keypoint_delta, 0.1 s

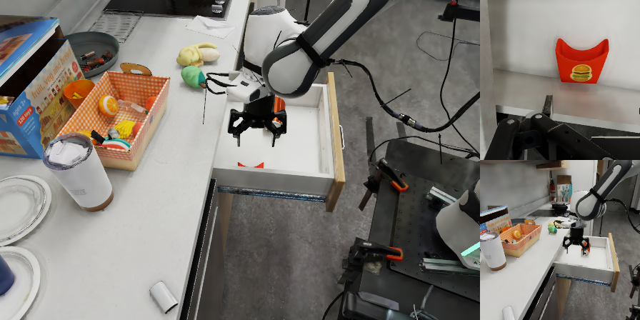R 42 652 587, -4 98 -18, 100 5 3, 88. Camera 809, 0 77 64, 100 0 0

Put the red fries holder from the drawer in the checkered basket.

R496540494505500501496500500
